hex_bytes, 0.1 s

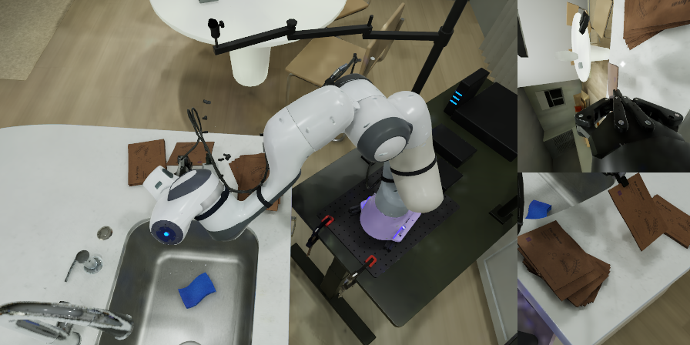R -202 885 599, -4 52 85, 2 86 -52, 2. Camera 1039, 0 84 55, 100 -1 0

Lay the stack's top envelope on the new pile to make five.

74F7DD83D8017D17E7FFE
